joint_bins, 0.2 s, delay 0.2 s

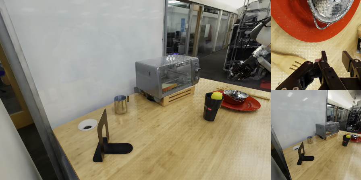R joints -32 33 -20 -97 57 121 -43, 536 -445 115, 49 30 -82, 51 67 54, 34. Camera 306 563 419, 71 -57 -41, -63 -77 -3

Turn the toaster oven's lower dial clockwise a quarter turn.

128 119 140 109 180 140 124 100
